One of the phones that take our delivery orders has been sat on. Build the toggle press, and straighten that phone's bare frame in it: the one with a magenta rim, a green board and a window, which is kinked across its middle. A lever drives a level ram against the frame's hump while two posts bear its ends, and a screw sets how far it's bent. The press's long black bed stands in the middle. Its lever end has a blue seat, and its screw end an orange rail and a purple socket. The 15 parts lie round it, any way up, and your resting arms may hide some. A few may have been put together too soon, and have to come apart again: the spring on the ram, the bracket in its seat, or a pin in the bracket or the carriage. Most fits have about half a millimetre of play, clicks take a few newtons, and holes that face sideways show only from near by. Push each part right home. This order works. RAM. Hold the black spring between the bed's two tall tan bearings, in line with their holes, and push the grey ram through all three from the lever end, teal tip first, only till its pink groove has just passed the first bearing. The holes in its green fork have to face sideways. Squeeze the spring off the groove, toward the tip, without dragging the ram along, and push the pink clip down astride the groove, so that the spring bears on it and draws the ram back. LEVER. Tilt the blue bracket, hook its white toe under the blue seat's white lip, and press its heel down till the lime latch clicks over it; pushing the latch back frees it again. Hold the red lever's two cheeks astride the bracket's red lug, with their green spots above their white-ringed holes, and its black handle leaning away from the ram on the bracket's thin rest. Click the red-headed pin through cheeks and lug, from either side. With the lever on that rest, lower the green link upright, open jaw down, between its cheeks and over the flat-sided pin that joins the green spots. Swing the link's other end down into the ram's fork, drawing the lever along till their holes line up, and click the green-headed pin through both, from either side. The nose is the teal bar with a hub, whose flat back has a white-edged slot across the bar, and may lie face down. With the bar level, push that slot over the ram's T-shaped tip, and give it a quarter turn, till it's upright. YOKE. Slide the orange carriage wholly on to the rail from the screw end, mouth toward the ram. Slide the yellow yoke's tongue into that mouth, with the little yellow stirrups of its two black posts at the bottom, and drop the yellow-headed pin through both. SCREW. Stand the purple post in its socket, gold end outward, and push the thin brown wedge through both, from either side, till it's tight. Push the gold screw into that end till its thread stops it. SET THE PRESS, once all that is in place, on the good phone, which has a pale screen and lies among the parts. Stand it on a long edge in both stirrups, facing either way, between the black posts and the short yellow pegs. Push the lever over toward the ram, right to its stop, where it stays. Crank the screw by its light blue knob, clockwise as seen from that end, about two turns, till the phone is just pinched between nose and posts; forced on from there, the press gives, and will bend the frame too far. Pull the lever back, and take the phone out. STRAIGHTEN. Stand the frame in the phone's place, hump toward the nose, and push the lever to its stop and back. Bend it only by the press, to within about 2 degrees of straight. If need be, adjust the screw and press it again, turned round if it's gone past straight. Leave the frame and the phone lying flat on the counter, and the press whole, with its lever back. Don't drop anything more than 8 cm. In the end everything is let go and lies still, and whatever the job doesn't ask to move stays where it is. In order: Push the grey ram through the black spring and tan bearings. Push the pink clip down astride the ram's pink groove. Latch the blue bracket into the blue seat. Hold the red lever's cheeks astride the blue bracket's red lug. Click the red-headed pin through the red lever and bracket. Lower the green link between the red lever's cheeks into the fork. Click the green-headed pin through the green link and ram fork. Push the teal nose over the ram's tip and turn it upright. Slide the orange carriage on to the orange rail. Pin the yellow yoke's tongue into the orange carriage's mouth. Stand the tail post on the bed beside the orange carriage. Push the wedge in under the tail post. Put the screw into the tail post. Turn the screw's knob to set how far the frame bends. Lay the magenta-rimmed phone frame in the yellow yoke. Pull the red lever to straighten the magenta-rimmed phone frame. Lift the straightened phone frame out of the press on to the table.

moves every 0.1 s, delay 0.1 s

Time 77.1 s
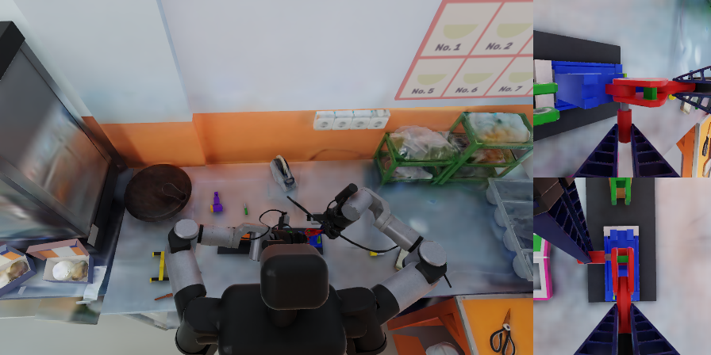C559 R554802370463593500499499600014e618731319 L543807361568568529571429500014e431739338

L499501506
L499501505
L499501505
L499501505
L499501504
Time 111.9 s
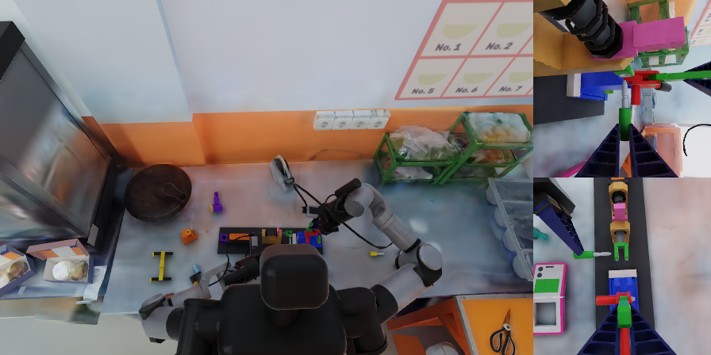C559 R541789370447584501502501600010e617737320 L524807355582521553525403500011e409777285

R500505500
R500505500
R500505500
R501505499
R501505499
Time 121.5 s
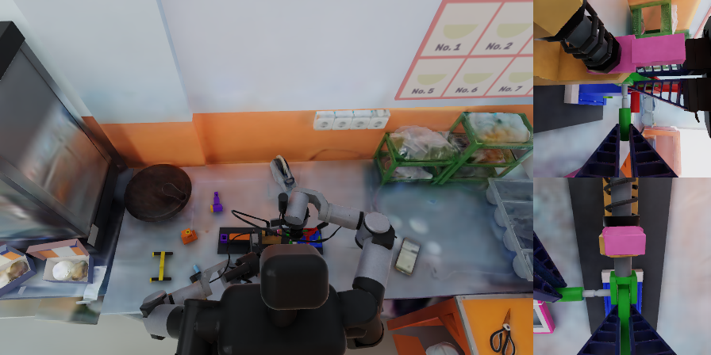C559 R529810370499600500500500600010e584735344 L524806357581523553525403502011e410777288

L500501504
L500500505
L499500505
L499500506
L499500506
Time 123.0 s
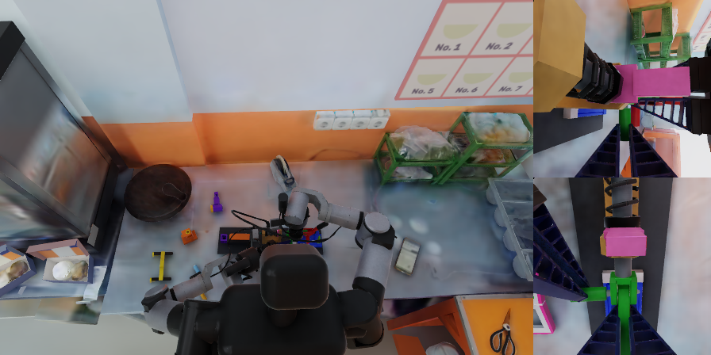C559 R529810370499600500500500600010e584735344 L524807362582523553525403503011e410776292

hold
L500500501501501500490
L499500501503502500490
L498500501
L498500501
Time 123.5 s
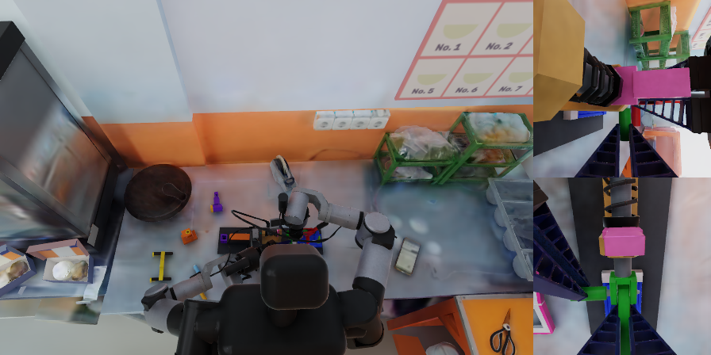C559 R529810370499600500500500600010e584735344 L524807363582522552525403501011e410776293

L499499501
L499498501
L499499503
L499500505
L499500505
L499499503
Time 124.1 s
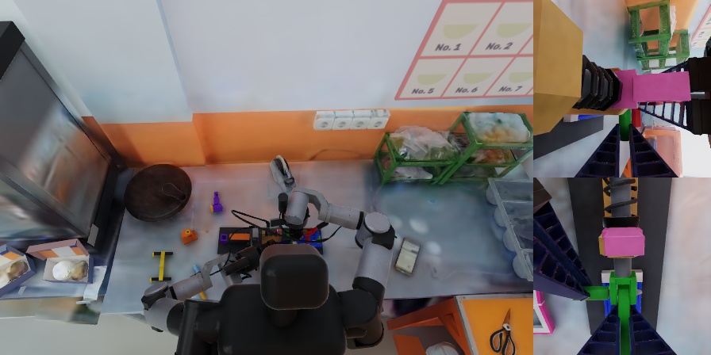C559 R529810370499600500500500600010e584735344 L524807363583521552525403500011e410775294

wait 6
L500499500
hold
L500499500500500500514
L500499500500500500509
L501499499500500500506
L501501497
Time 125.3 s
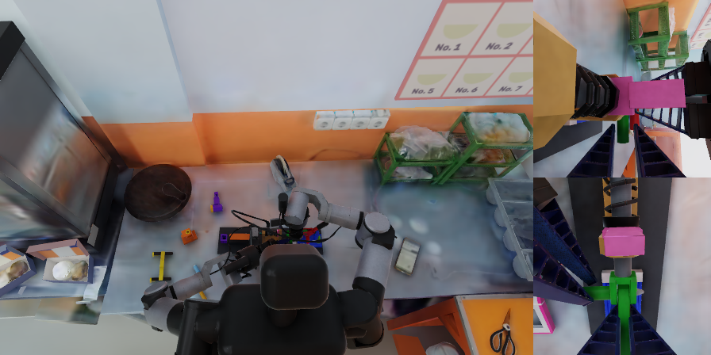C559 R529810370499600500500500600010e584735344 L524806364582521553525403499020e410775294

L501501498
L501502498
L501501498
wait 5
R499500500
R499500500500500500514
R499500500501500500509
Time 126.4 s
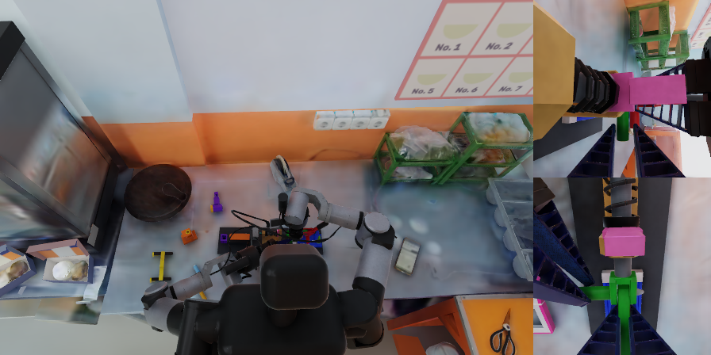C559 R529810370499600500500500600011e584735344 L524806363582521552525403500020e410775294

R499500500501500500506
R497499500
R497499500
R498499500
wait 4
R499492500
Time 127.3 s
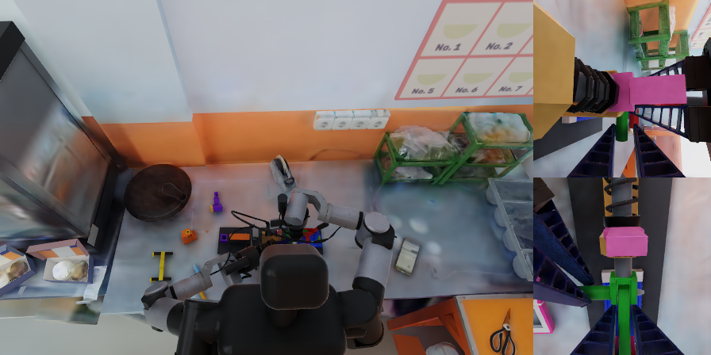C559 R529810370500600501500499600019e584734344 L524806363582521552525403500020e410775294

R499485500
R501476502500501501500
R502470503501502501500
R506471511505507506500e520476495 L493499496
R509475517508511512500e534479488 L487497492
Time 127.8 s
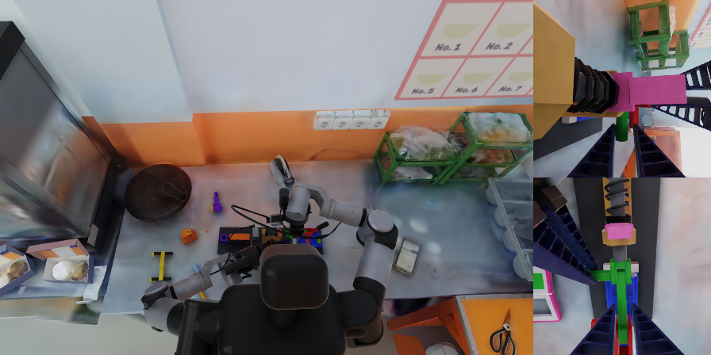C559 R529799371496600502503498600019e587729343 L524806363583521552525403500020e409774294

R515476522511514515500 L478494489496499500500
R514475522512515517500 L474490486492498498500
R518472522513517518500 L477491489481495497500
R519470522514518520500 L482491493471492496500
R523471518514518520500 L486488496470492496500
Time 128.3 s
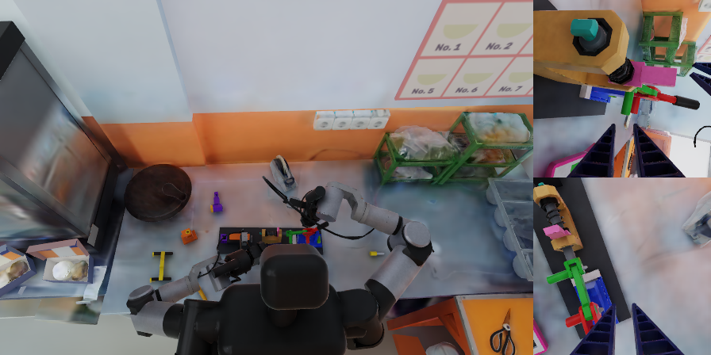C559 R536785383471591529535482592019e608721330 L513804357580532551522405524020e400767290

R526473514513518520500 L487489496470492496500
R536479507513518519500 L488492496470491498500e493484509
R544484501513518519500 L488493496471491500500e496488511
R549499490509514514500 L490493496471490501500
R550511483506509510500 L490494497471489502500
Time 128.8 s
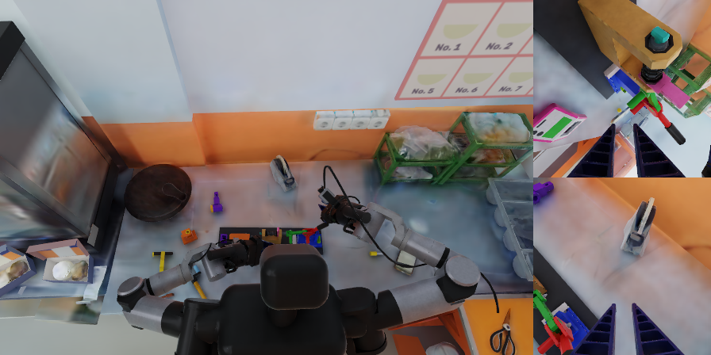C559 R554771388457565563570479568019e626708301 L506802354573557538511436576020e396757296

R545518481503506505500 L491495496471489503509
R538521481500503502500 L491497497472489505509
R526515487 L493499498473488507505
R521511492500502500500 L494500497473487509500e518499530
R511505497 L496502496473486511500e523501533
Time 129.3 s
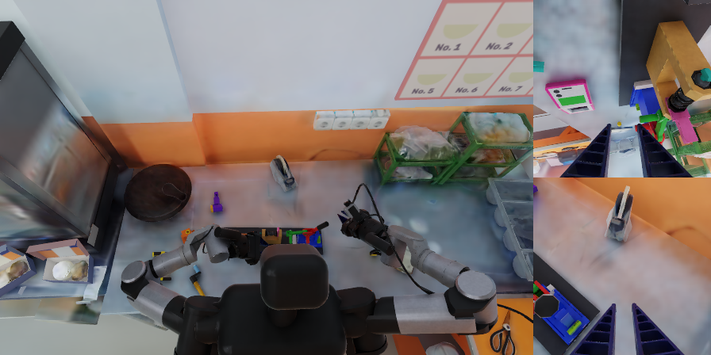C559 R572778381458558570576482562019e625695284 L501802350559579514495486599028e400752309

R504502499 L498503497474485512500
L499505495476485514500
L499507494477485516500
L501508493478485518500
L502510493480484519500
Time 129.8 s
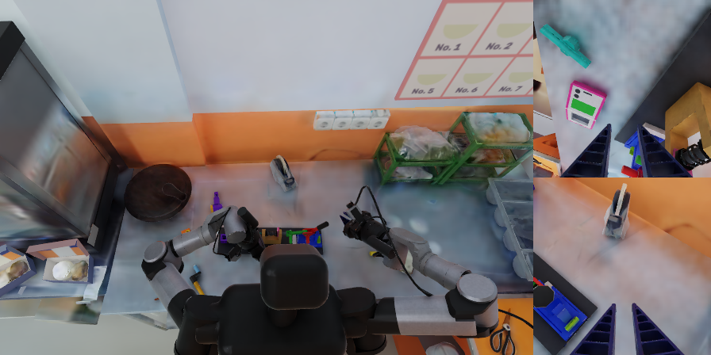C559 R573779380458558570577482561019e626696283 L500805346538592489468524592028e413751324

L504511492482484520500
L504512491484484521500
L505511491487485521500
L506511491489485520500e539485517
L507512490490485521500e541483515
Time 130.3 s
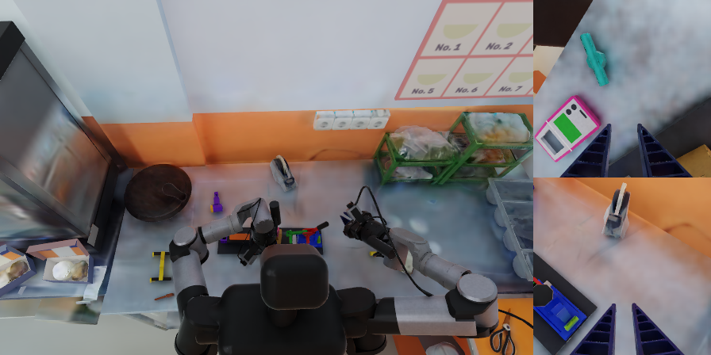C559 R574779380458558570577481561019e626695283 L502811340508594467433530567028e435749336

L507514491492485523500
L508512488494487521500
L508509487495488519500
L506504487497491514500e528488503
L504501487498494510500e518484503
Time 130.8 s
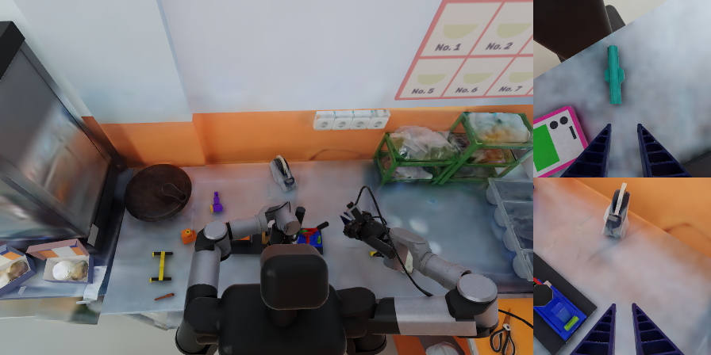C559 R574779380458558570577481561019e626695283 L506817331482586452410506543028e457746339

L500500496501497506500
hold
hold
hold
hold
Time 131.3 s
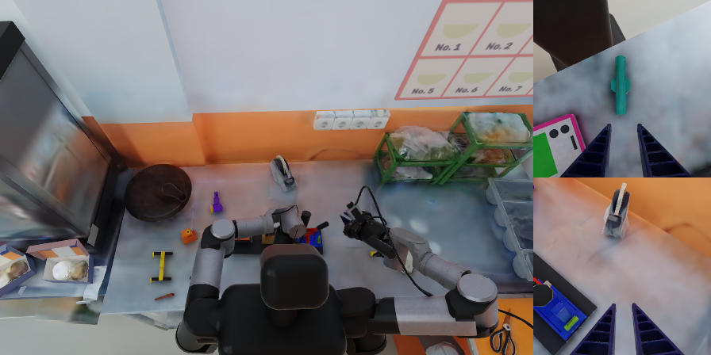C559 R574779380458558570577481561019e626695283 L506817329478585451408499540028e462743340

hold
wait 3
L500509496
L499518492499500499500
L497520489
L497518490e500498501
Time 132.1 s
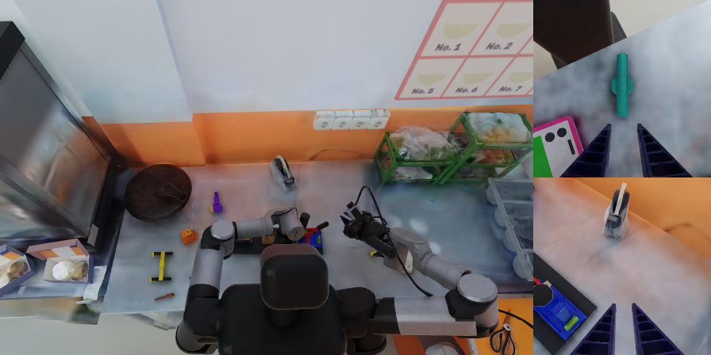C559 R574779380458558570577481561019e626695283 L506821328479585451408500539028e461744340

L498514492e501493502
L495511497
L497507496
L498506497
L499503498
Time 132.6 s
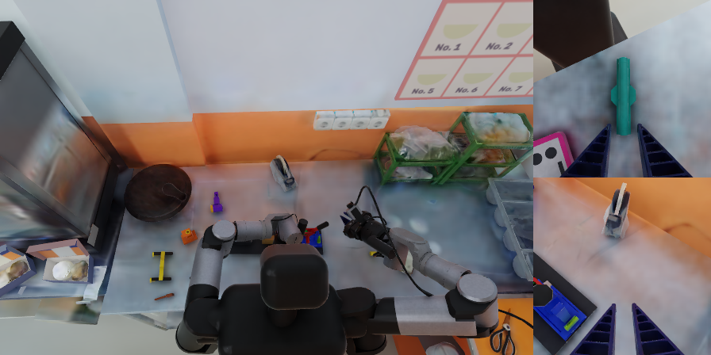C559 R574779380458558570577481561019e626695283 L505827325479585451408500539028e461744340

Le502496501
Le502495501
hold
hold
hold
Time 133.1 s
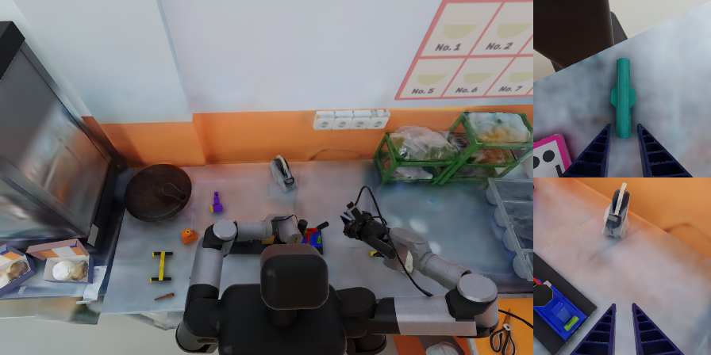C559 R574779380458558570577481561019e626695283 L505828324479585451408500539028e461743340

hold
L500500500500500500471
L500500500500500500471
L500500500500500500485
L500500500500500500487
L500500500500500500487
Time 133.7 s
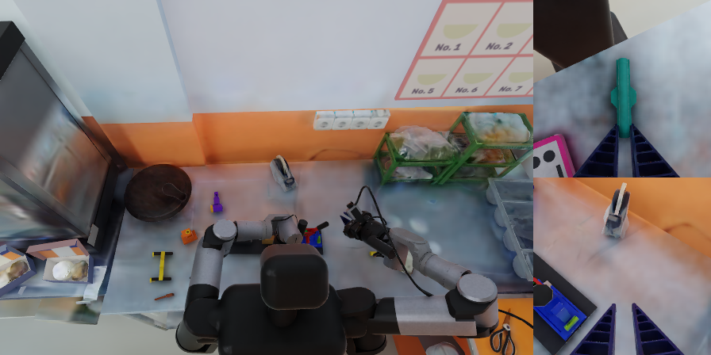C559 R574779380458558570577481561019e626695283 L505828324479585451408500539013e460743340

L500500500500500500487
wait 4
L500494500
L500487500
L502477501498503494490
L504472502496507488490
L505474503493512480490e477489503
L506478502491515475490e476497500
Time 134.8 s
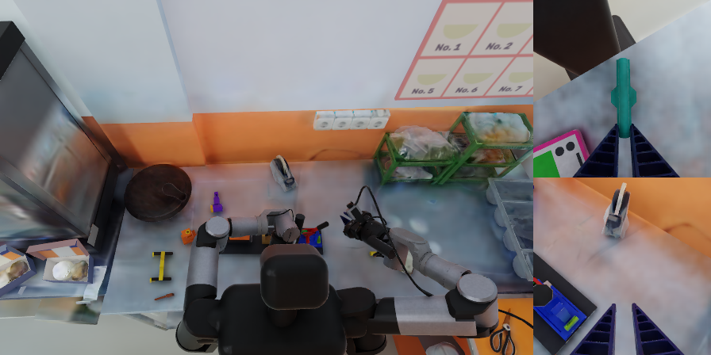C559 R574779380458558570577481561019e626695283 L506818324486584448413514547013e455740341

L506480505491515473490
L507480502490515473490
L506482504493513473490
L505483504495511472490
L503484503496509472490
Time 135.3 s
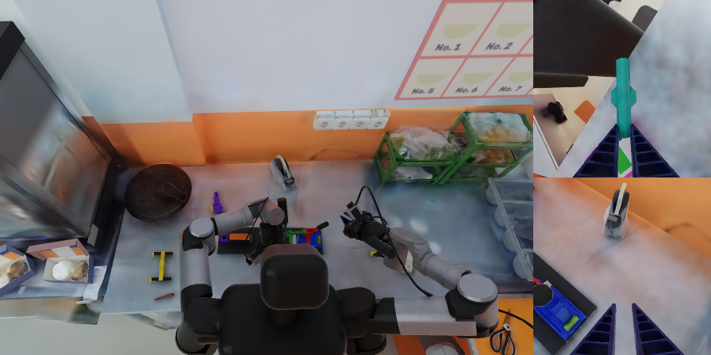C559 R574779380458558570577481561019e626695283 L509809326507577437444556561013e445741341

L502484503498508472490
L502484503499508471490
L502484502499508471490
L501485504502506470490
L500486505505504469490
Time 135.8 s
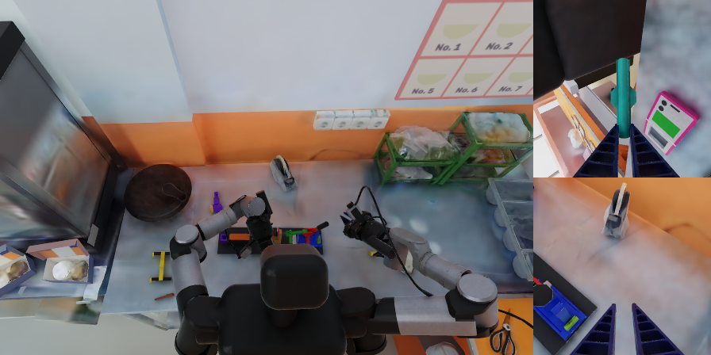C559 R574779380458558570577481561019e626695283 L511800327533563429494576565013e435748336

L499486504507502468490e476513484
L499485503507502468490e479514483
L497487504510500470490
L497488504512498470490
L495489504514496471490
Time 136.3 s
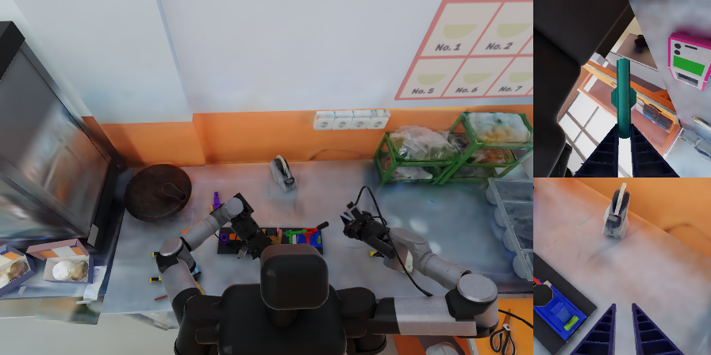C559 R574779380458558570577481561019e626695283 L510792329563542435542552574013e422757327

L495488504515495471490
L493490505516492474490
L492492506517490476490
L491493505519490478490
L491493505520489479490
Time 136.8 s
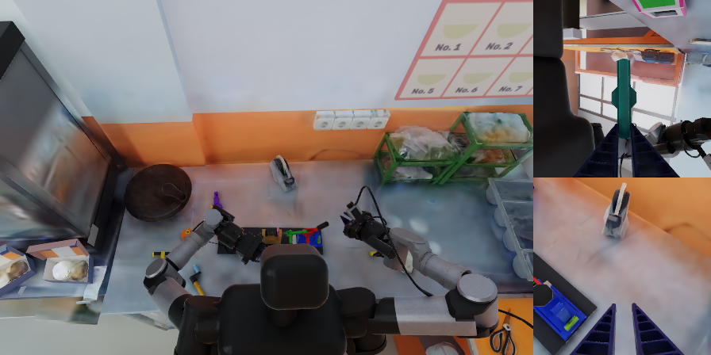C559 R574779380458558570577481561019e626695283 L507786332586521454547501588013e412766311

L490495506522487482490
L488497507523484484490
L486499507524483486490
L486500508525483488490
L486502509525482492490
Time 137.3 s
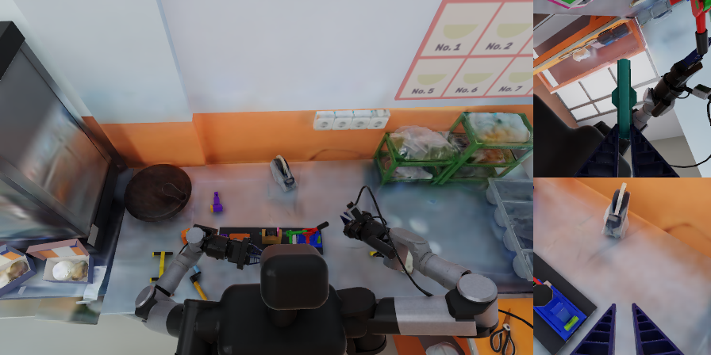C559 R574779380458558570577481561019e626695283 L502784336598506480520455587013e407773293

L485504510525481494490
L484506510524482497490e512514459
L484508511522482500490e515512462
L485509512521483502490
L485511512520484504490
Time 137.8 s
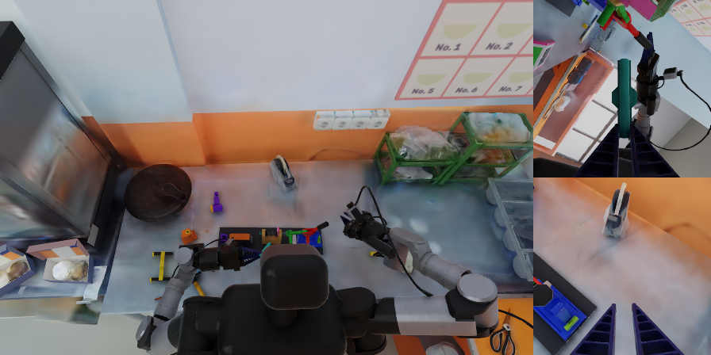C559 R574779380458558570577481561019e626695283 L495787342599497513490419558013e411780272

L486513514519485506490
L486515515518485507490
L487517518517486507490
L488520520515486508490
L490526525513487509490
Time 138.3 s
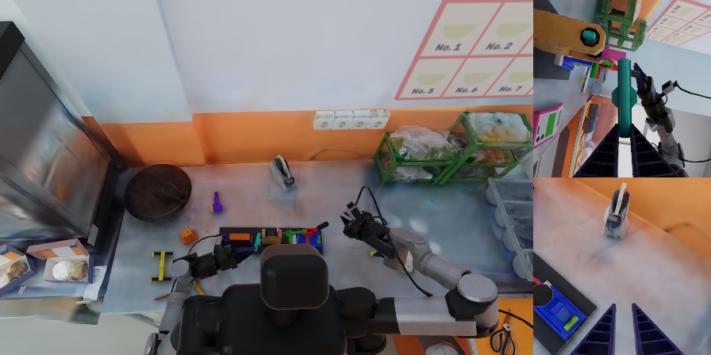C559 R574779380458558570577481561019e626695283 L488794351591497540489402517013e418784262

L492529528512489509490
L496523524507493506490
L498518519503497503490
L500513513
L501509509501499501490
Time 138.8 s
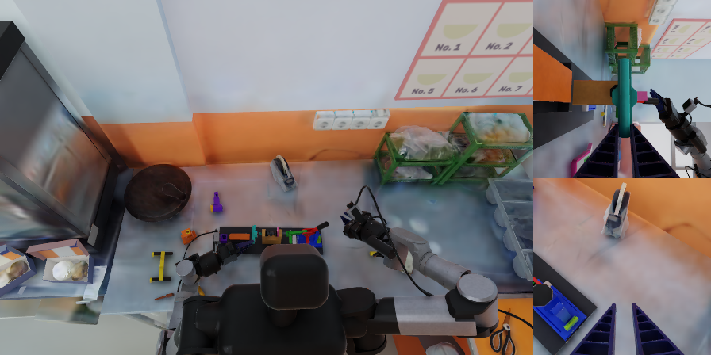C559 R574779380458558570577481561019e626695283 L486805362585499552499400501013e425788264

L500505504
L500503501
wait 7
L501499500
L503499500
L505498500
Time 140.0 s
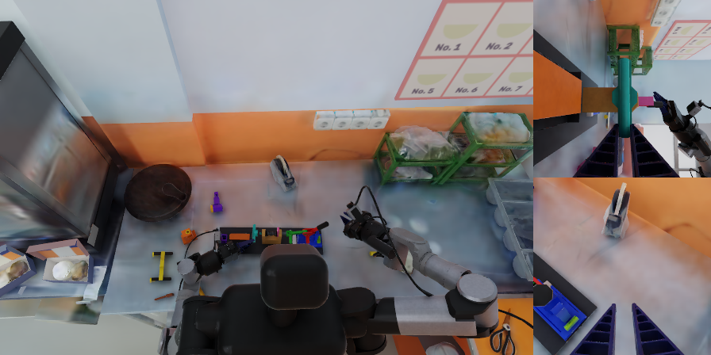C559 R574779380458558570577481561019e626695283 L486807364585500553500400500013e426788266

L506498500
L503499500
L501499499
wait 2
L502500500
L503500500
L504500500
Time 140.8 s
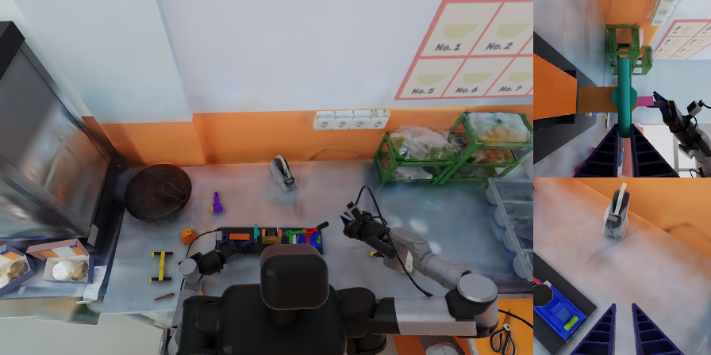C559 R574779380458558570577481561019e626695283 L488807364585500553500400500013e427789266

L504499500
L504499500
L504500500
L506500500
L500500500
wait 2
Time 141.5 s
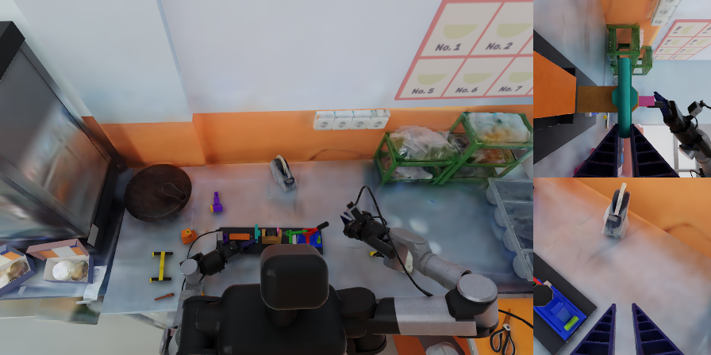C559 R574779380458558570577481561019e626695283 L489807364585500553500400500013e427789266

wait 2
L500499499500501499490
L500499498500502499490
L500500500
L500500501
L501499500
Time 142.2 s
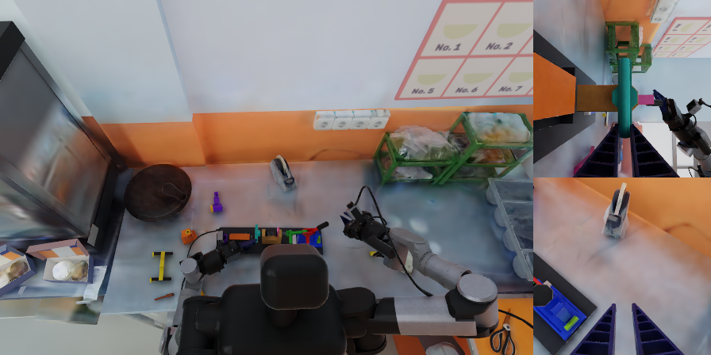C559 R574779380458558570577481561019e626695283 L489807364586499551499400500013e427789267

L502498499
L504499499
L506500500
L505500500
L503500500
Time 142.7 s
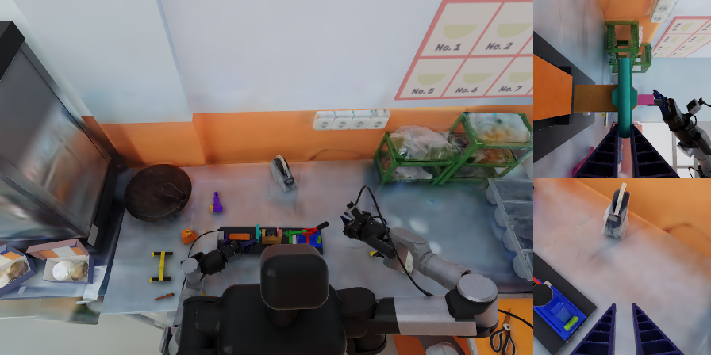C559 R574779380458558570577481561019e626695283 L490807363586499551499400500013e427789267

hold
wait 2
L501498500492501499490
L501497500484501499490
L500496501483500500490
L500496501483500500490
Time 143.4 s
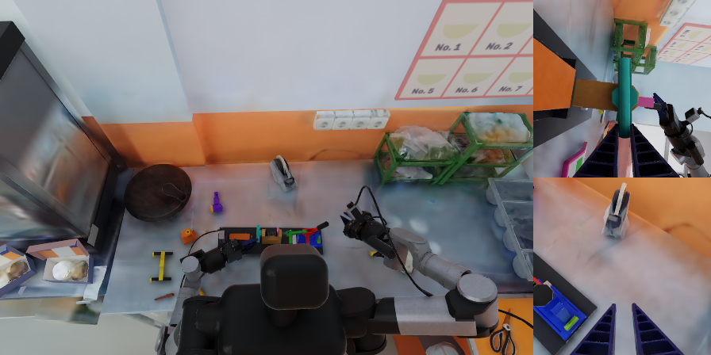C559 R574779380458558570577481561019e626695283 L491806364586506550498401516013e423787267

L500496501483500500490
L500496502483500501490
L500496502483500501490
L500496502484501501490
L500497503484501500490
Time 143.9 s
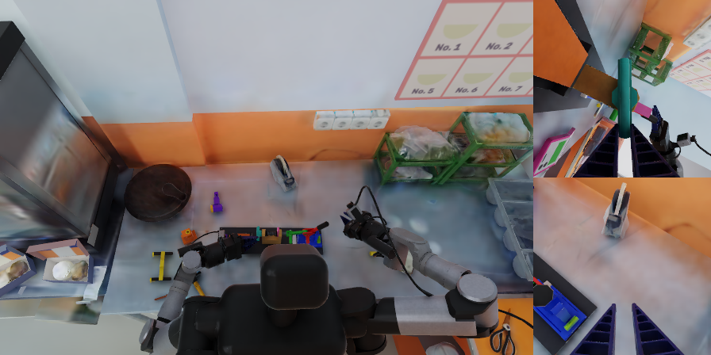C559 R574779380458558570577481561019e626695283 L491804364586523546498412548013e412781271

L500497503483500500490
L500497503483500501490
L500497503483501501490
L500498504483501500490e493491522
L500498504483500500490e496492521
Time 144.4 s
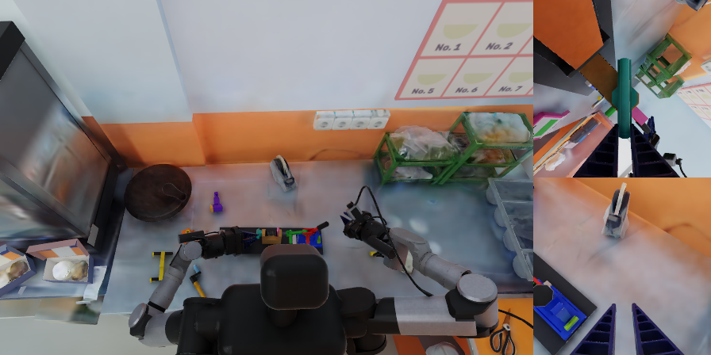C559 R574779380458558570577481561019e626695283 L491802366586536536498433574013e404774281

L500498504482500500490
L500498504482501500490
L500499505482501500490
L500499505482500500490
L500500505484500500490
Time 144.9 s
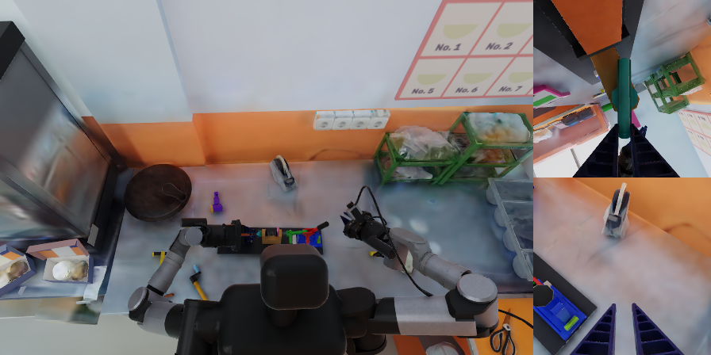C559 R574779380458558570577481561019e626695283 L491801367586546521498461592013e403769293

L500500504485500500490
L500500504486500500490
L500501504488500500490
L500501504489500500490
L500501503489500500490
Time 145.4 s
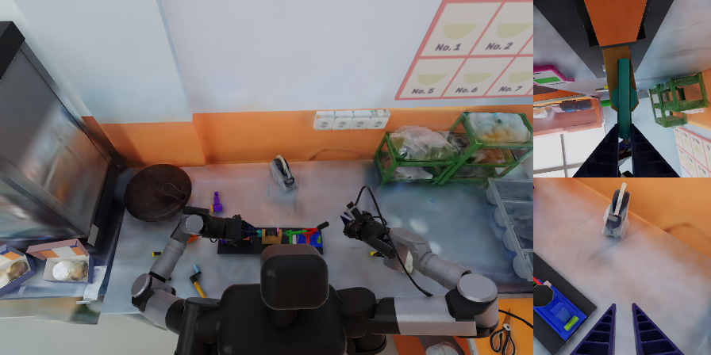C559 R574779380458558570577481561019e626695283 L491800369586550509498486599013e405766303

L500501503488500500490
L500501504488500500490
L500501503493500500490
L500501501
hold
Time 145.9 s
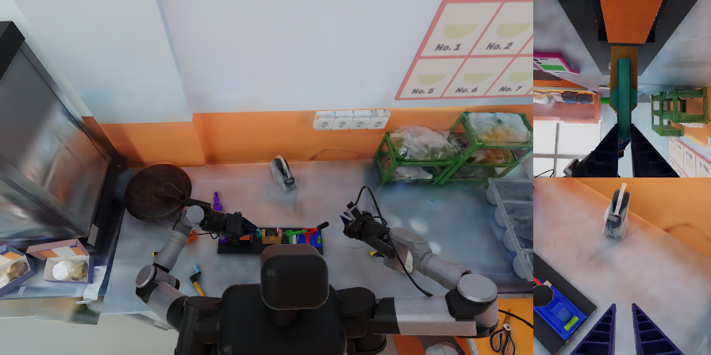C559 R574779380458558570577481561019e626695283 L491800370586551500499502600013e407764309

hold
hold
L500500500
L500500500500500500514
L500500500500500500509
L500500500500500500506
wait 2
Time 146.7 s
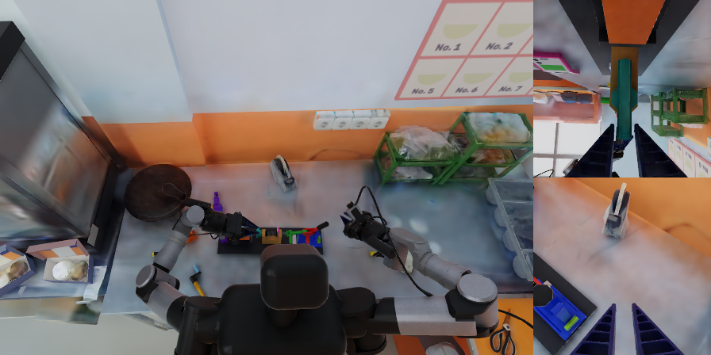C559 R574779380458558570577481561019e626695283 L491800370586551500498503600022e407763309

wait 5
L493496500
L486492500
L474490499500499501500
L466490499499498503500
L451500499497495510500
L441509499496491516500
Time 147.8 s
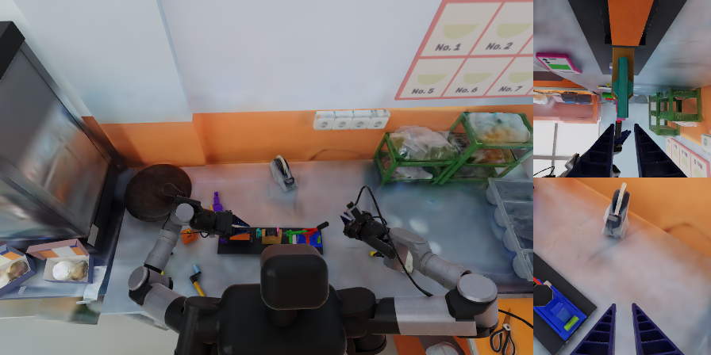C559 R574779380458558570577481561019e626695283 L479796371584555502496503600022e402759306

L437514498495490519525
L438513497495491519525
L438512497495491519514
L438513497495491519500
L438513497495491519500e492485492
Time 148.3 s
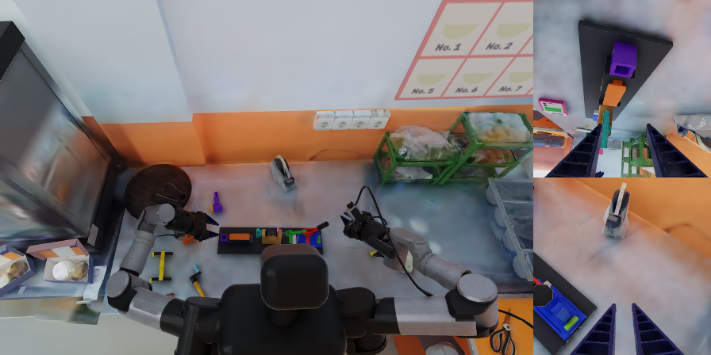C559 R574779380458558570577481561019e626695283 L446802371560580510477506597046e392745300

L437513497495490519500e494487494
L440511498496490517500
L442512497495491516500
L455509497496493513500
L467505499497495510500
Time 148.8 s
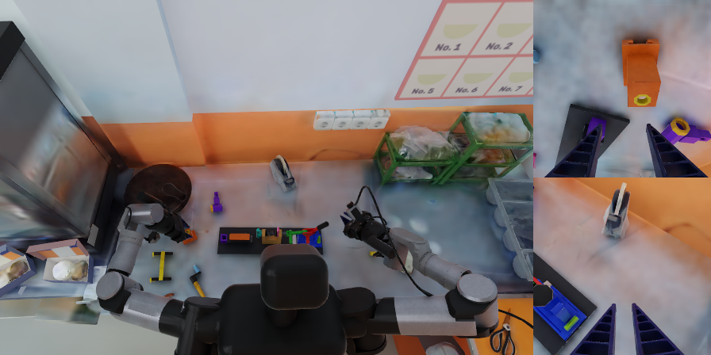C559 R574779380458558570577481561019e626695283 L415808371530595511460502591046e389738298

L477504499498497507500
L484503499499497505500
L491502500499498502500
L497501500
hold
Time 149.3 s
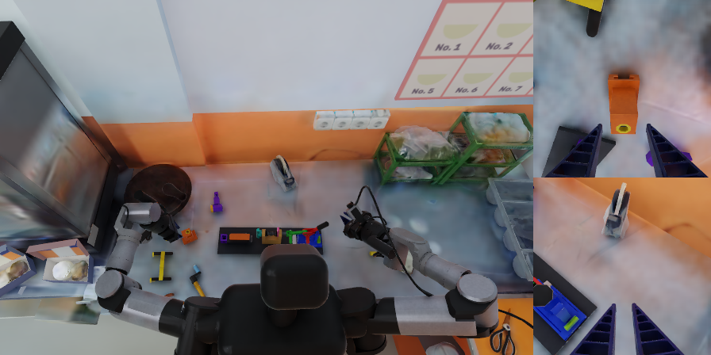C559 R574779380458558570577481561019e626695283 L406810371520597510455500589046e389737298

hold
hold
L502510500500501500500
L505519502501502500500
L505521501
L503518500
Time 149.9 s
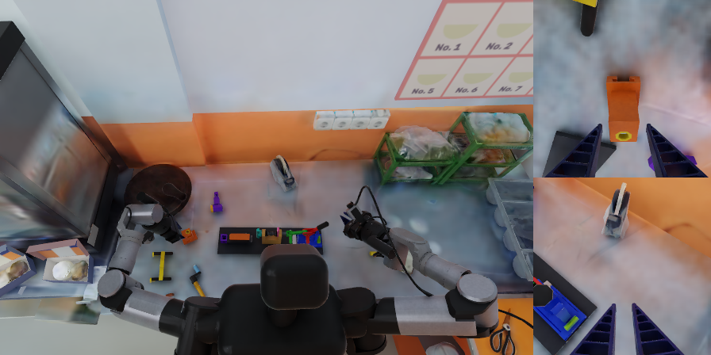C559 R574779380458558570577481561019e626695283 L407813372521597510456500590046e389739299

L502514501
L502512500
L501509501
L500507500
L499504500
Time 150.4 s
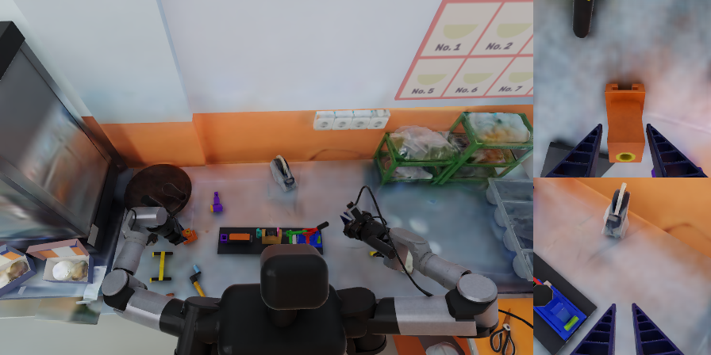C559 R574779380458558570577481561019e626695283 L409820372521597510457500590046e391742300

hold
hold
hold
hold
L500501500500500500460
L500501500500500500460
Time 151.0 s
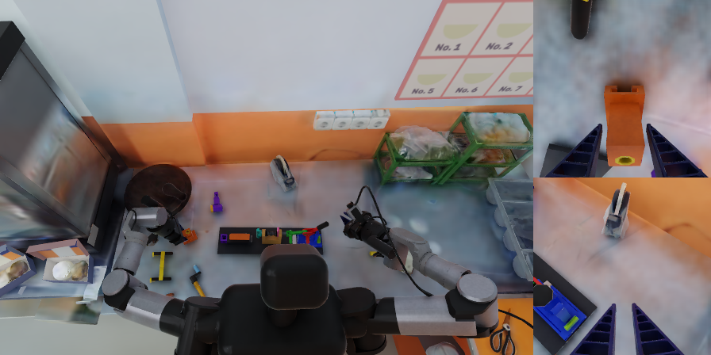C559 R574779380458558570577481561019e626695283 L409821372521597510457500590039e391743300

L500500500500500500468
L500500500500500500468
L500500500500500500468
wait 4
L500495500
L500489500
L503479500500502500490
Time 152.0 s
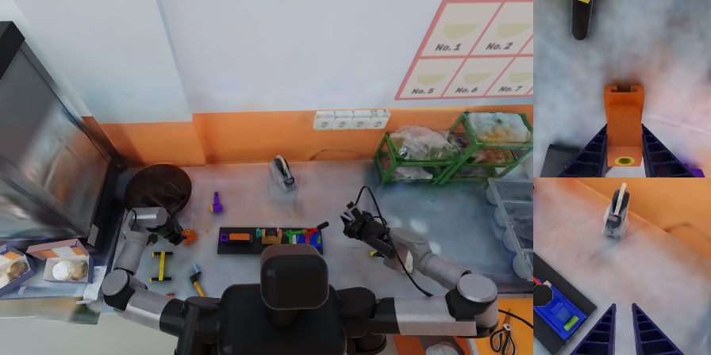C559 R574779380458558570577481561019e626695283 L409821372520597510457500590032e391742300

L507472501500504500490
L527472500501513500490
L545474498501522500490
L555481498501523499490
L555487500500521499490
